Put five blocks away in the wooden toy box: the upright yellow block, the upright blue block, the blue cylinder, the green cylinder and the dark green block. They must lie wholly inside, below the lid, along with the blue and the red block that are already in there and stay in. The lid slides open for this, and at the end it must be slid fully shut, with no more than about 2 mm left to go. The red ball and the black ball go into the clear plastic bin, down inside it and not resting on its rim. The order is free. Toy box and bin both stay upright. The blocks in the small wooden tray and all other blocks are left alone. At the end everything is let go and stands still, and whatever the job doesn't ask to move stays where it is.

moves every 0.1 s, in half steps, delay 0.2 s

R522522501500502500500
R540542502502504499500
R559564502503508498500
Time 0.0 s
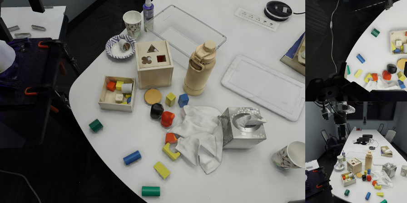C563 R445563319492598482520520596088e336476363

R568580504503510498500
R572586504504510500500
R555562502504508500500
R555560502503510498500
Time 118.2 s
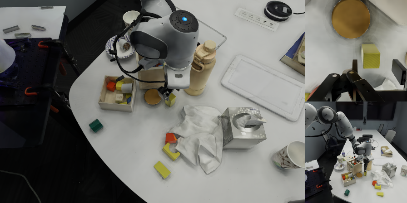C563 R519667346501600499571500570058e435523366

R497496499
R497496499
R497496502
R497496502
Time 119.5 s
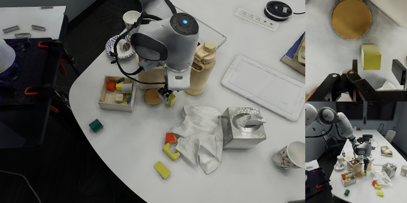C563 R519669346500600500570500571058e435525366

R509526495
R505520497
R504516495
R507514496
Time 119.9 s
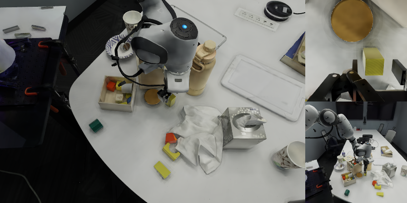C563 R518672346499600500570501571058e436527365

R507514496
R507514496498502497460
R507514496498502497460
R507512496498502497460
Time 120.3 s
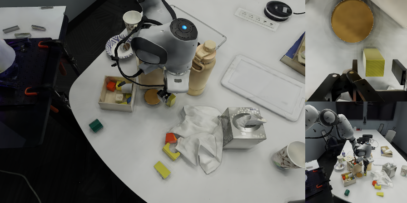C563 R518673346499600500570501571056e436527365

R507512496498500497460
R509508495498500497467
R507508496498500497472
R505508497499500498472
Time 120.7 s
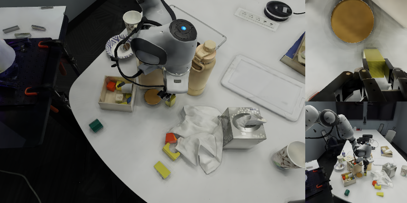C563 R518673346499600500570500571029e436527365

R503508498499500498472
R502508499
R502508499
R500508500
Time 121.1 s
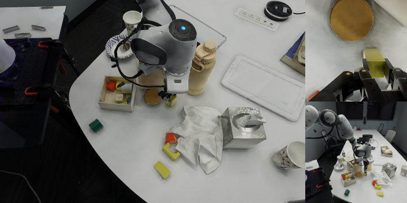C563 R519673345501600500570500571029e436527365

R500508500
R491484501
R482460501500502500490
R480420505500506500490
R477380509500510500490
R471340517501514502490
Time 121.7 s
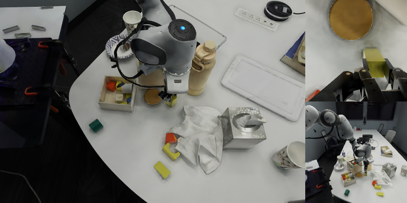C563 R519673345501600499570500571029e436526365

R466360518500512504490
R451350524500516507490
R436350538499518510490
R426342551499522510490
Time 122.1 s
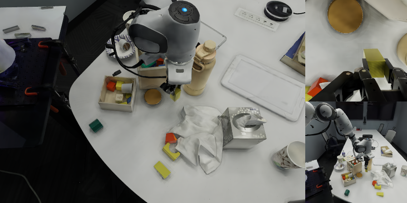C563 R522659346505600500573496568029e432517366

R430374543499516510490
R423380559499516510490
R417388568499518510490
R409406574498518508490
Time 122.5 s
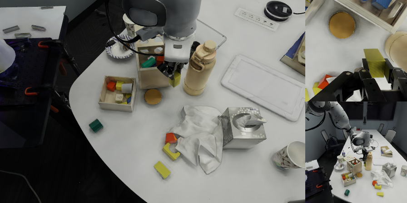C563 R519642353505600500578496562029e424506370

R408420575498516508490
R409438566498514508490
R415450548498512508490
R430458527498510508490
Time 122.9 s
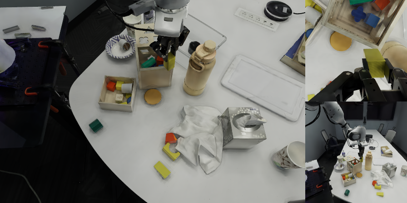C563 R513632365504600500582496557029e416497374

R439470515497508506490
R446478511497508506490
R450484509497508506490
R455486510496506505490
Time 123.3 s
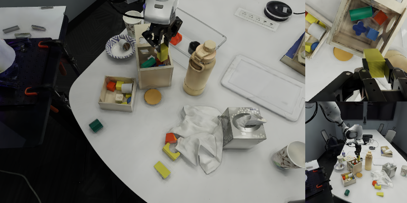C563 R508630371503600501584497554029e412494376

R458486511497506502490
R461484509497506502490
R463484508497506502490
R465484507
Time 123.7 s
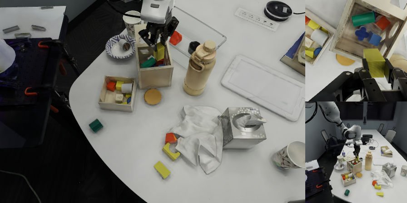C563 R505632373501600500585499552029e412493377

R468480505
R470478501
R473476497
R475476496
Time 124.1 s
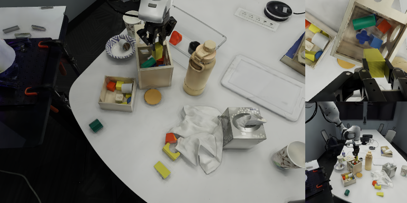C563 R503633375501600500586499552029e411493378

R475476496
R477476497
R481480500
R487486498
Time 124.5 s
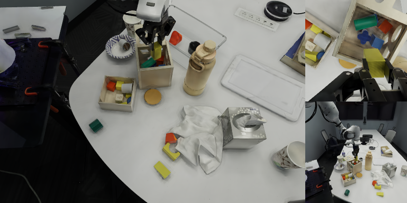C563 R502632375501600499586500551029e410493378

R493494500
hold
R502506499
R502506499
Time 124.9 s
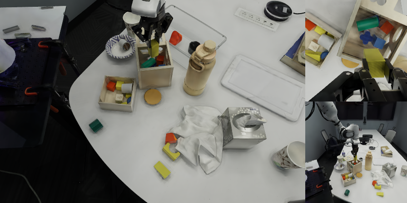C563 R500629375501600499586499550029e408490377

R504506500
R504506500
R504506500
R504506500
R504504500
R504502500
R507502500
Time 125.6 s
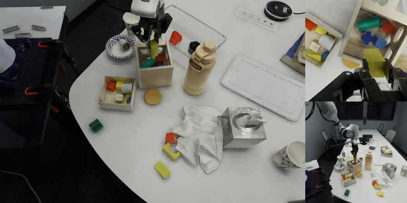C563 R500630375501600499586500550029e408490377

R504500500
hold
hold
hold
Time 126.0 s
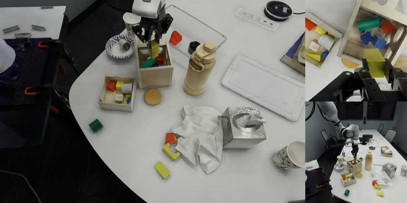C563 R500630375500600499586500550029e408491377

hold
R507528500
R513556502
R513582502
R514602504
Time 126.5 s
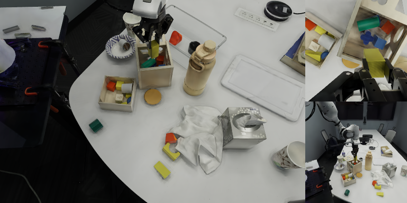C563 R500631375500600498586501550029e409492378

R516604507
R516598507503498494490
R517584506505498492490
R517568506505498492490
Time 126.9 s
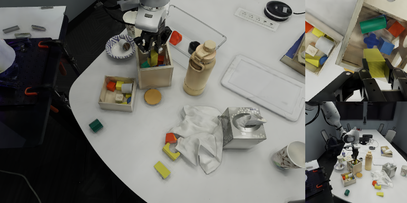C563 R500644374498600497587504550029e416498380

R517552506506498494490
R516540507506498494490
R516532507505498492490
R514528508507498491490
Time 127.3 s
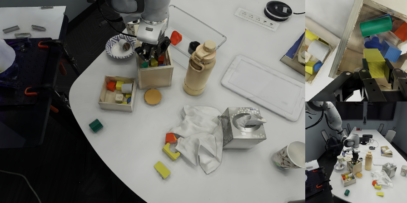C563 R500654374497600497587504550029e421504381

R512526509505498492490
R511526507505498492490
R511520507505498492490
R506514506505498492490
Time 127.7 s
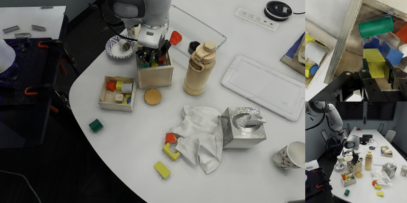C563 R500658374497600497587504550029e423507381

R499508505506498494490
R500504504506498494490
R501502506505498492490
R501502506505500492514
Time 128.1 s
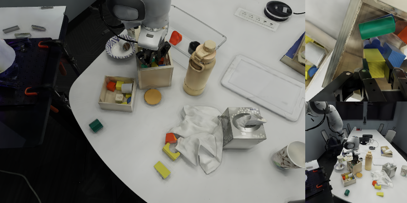C563 R500660374497600497587504550029e424508381

R501502506505500492509
R501502506505498492509
R500502504505498492500
R498502504504498495500
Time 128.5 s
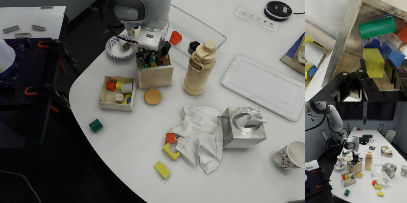C563 R500660374498600497587503550036e424508381

R496500500
R497498502
R498496501
R499494503
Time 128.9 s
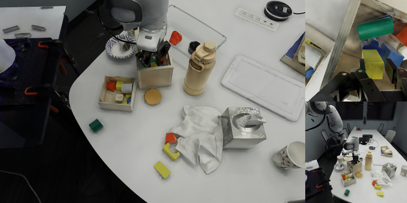C563 R500661375500600499586500550037e424508380

R498494501
R498494501
R498494501
R498496501
hold
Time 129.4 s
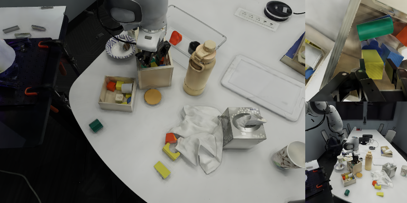C563 R501660375501600499586500551037e424508380

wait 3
R487484498
R477468497
R473440497
R473418497
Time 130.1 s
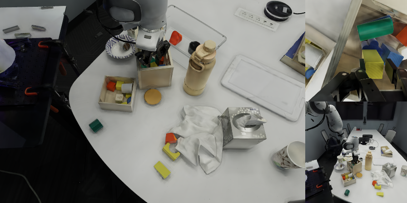C563 R500660375501600499586500551037e423507380

R462398476498496501500
R449388456498494504500
R432416436498492504511
R421448426498492504511
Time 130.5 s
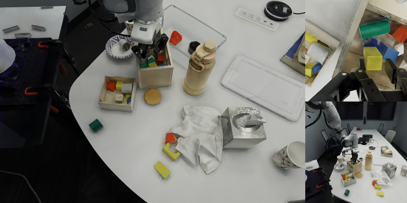C563 R498650374502600500586498551037e418500378

R415478423496492505508
R436494438496492505500
R446506439496492500506
R452514435495492499506
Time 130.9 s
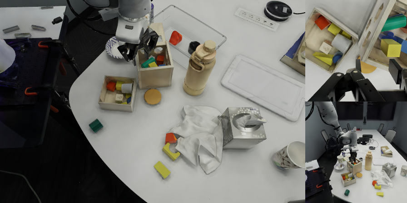C563 R487641365501600501585499553049e410491373

R447522427496492498505
R460518440496494498500
R461520442499494498506
R460524444499492498506
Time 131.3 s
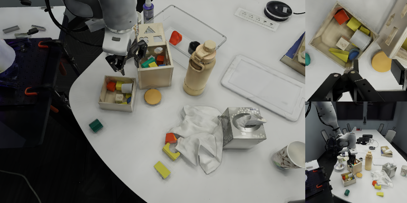C563 R479644356500600500583500556055e408489370

R454530439500492496505
R465524449500494496500
R466530446498494497506
R465536444499494498506
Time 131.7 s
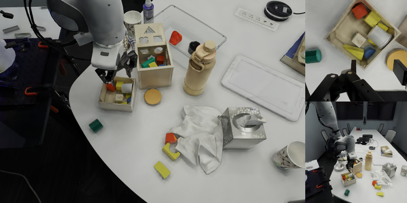C563 R471648347500600500581500559061e409489365

R461544437499494498506
R470540446
R468546442497496499500
R468550442497494499500
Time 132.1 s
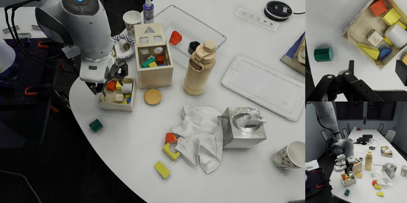C563 R464651339500600500579500562067e409490360

R463556438498494497500
R471550447
R469554444499496498500
R472554445
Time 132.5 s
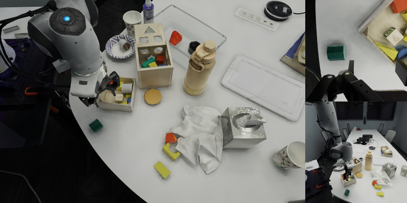C563 R457657331500600500577500564067e412493353

R473554446497496499500
R475552450
R486542464
R491540473
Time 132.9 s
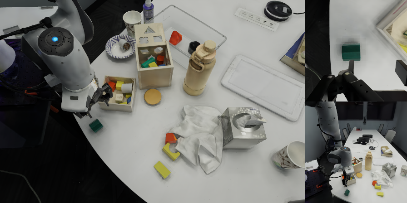C563 R451662324500600500576500565067e414496345

R498538478499496498500
R501538478
R502538476
R505536476
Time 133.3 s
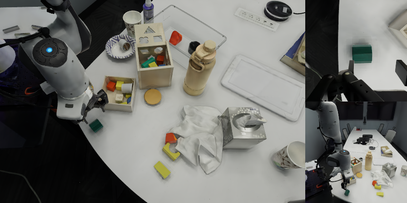C563 R447666320500600500575500566067e415499340

R506534478
R507534480
R507534480
R508530482
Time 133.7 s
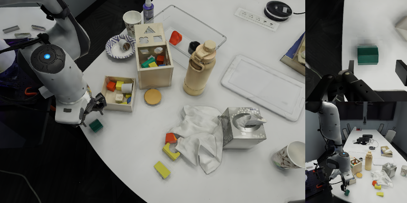C563 R446669319500600500575500566067e416501337

R509526483
R511522487
R513520487
R514518489
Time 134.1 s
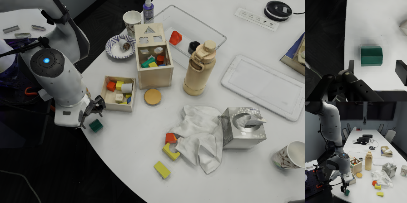C563 R445670317500600500575500566067e416503335

R513518490
R511518491
R506514494
R502508496
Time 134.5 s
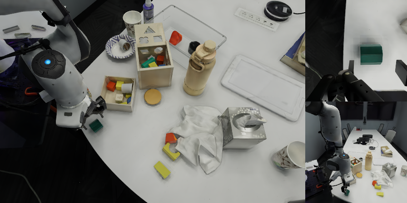C563 R446671317501600500574500567067e417504335

hold
hold
R501496502
R501496502
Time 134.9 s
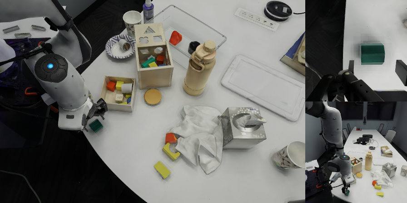C563 R446673316501600500574500567067e418506333

R499496503
R498496501
R498496501
R498496501
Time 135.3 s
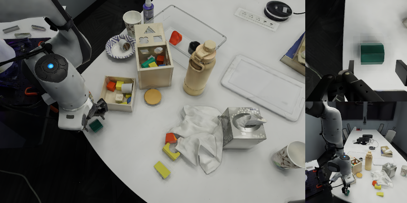C563 R447673316501600500574500567067e418506333

R498496501
R498496501
R503506498
R507516496
R507526496
R507536496
R504544495
R502548496
R502546496
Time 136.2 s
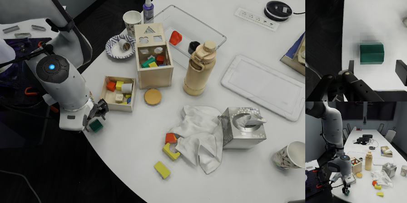C563 R447674316501600499574500567067e419507333

R504542495
R503536498
R502532499
R498524501
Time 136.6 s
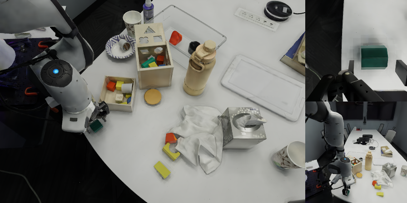C563 R447679316501600499574500567067e421511332

R495520503
R496516500
R497514499
R497512499500500500460
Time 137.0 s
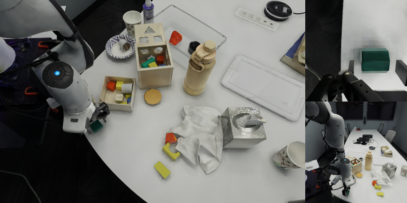C563 R447681316501600499574500567067e422513331

R500512500500500500460
R498512501500500500460
R500510500502500499460
R500510500502500499460
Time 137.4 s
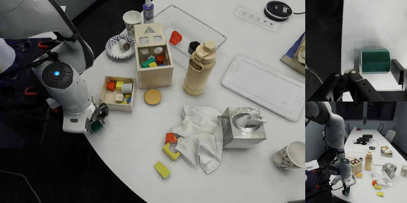C563 R446681316501600499574500567048e422513331

R500508500500500500460
R500508500500500500460
R500508500500500500460
R500508500
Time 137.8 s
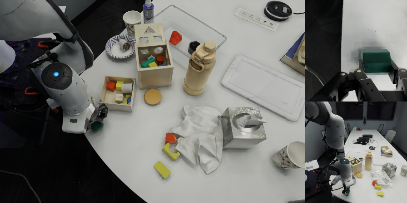C563 R446681316501600499575499566040e422513330

R500508500
R500508500
R500508500
R493486504501498502490
R486462508501496502490
R499426514500490500490
R512390521500484500490
R547362533500476500490
R573348545499470503490
R586354563500464504490
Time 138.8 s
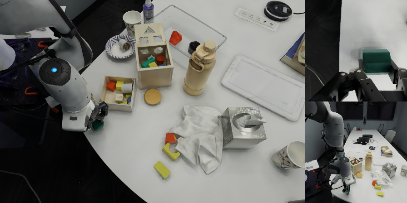C563 R449676317503600499572499569040e420509333

R590366577500464504490
R577392580500468504490
R565414571500472504490
R555430562500474504490
